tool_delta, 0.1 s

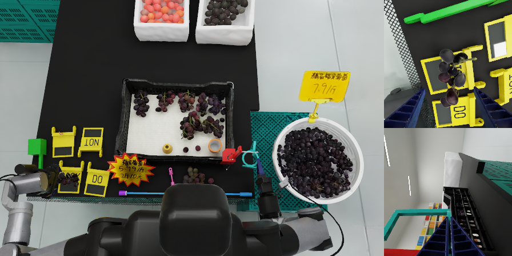R 320 1269 239, -7 1 100, 10 99 0, 6. L -579 1289 150, -10 98 17, 19 -15 97, 78. Camera 1394, 1 96 29, 100 -2 0

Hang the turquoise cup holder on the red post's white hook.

R499501499500501501515 L500500500500500500501
